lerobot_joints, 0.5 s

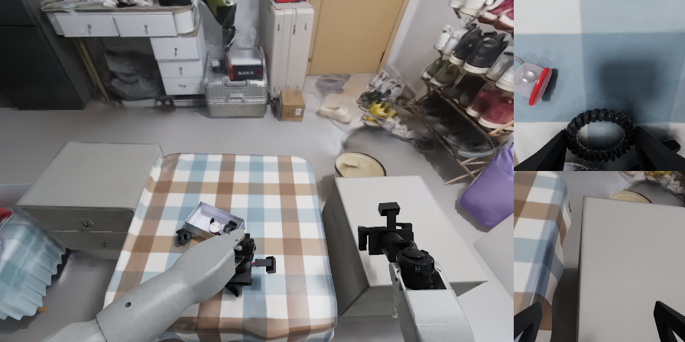R joints 13 -9 -3 115 0 -48 2, 539 -293 188, 81 -8 -58, 1 -99 15, 90. L joints 23 32 -56 -91 -44 46 76, 463 97 14, 1 0 -100, -100 0 -1, 54. Torso joints -520. Base. Camera 157 57 830, 68 0 -73, 1 -100 2
{"right_j1.pos": 13.2, "right_j2.pos": -9.4, "right_j3.pos": -2.8, "right_j4.pos": 115.0, "right_j5.pos": 0.3, "right_j6.pos": -47.8, "right_j7.pos": 1.7, "right_grip.pos": 99, "left_j1.pos": 22.5, "left_j2.pos": 31.6, "left_j3.pos": -55.6, "left_j4.pos": -91.3, "left_j5.pos": -44.3, "left_j6.pos": 45.6, "left_j7.pos": 76.0, "left_grip.pos": 60, "t1.pos": -520.0, "forward.pos": 0.0, "left.pos": 0.0, "turn_left.pos": 0.0}

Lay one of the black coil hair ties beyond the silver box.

{"right_j1.pos": 13.2, "right_j2.pos": -9.4, "right_j3.pos": -2.8, "right_j4.pos": 115.0, "right_j5.pos": 0.3, "right_j6.pos": -47.8, "right_j7.pos": 1.7, "right_grip.pos": 99, "left_j1.pos": 24.5, "left_j2.pos": 32.9, "left_j3.pos": -54.8, "left_j4.pos": -96.6, "left_j5.pos": -46.9, "left_j6.pos": 47.0, "left_j7.pos": 85.5, "left_grip.pos": 15, "t1.pos": -520.0, "forward.pos": -0.1, "left.pos": 0.0, "turn_left.pos": 0.0}
